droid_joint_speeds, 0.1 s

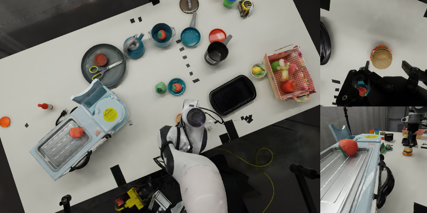R joints -11 17 -10 -143 9 159 -45, 428 -178 77, -2 1 -100, -28 96 1, 88. Camera 462 -56 1141, 8 -3 -100, -39 -92 0

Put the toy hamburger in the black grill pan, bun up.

[-0.07, 0.17, 0.08, 0.05, 0.04, 0.12, -0.04, 0.00]
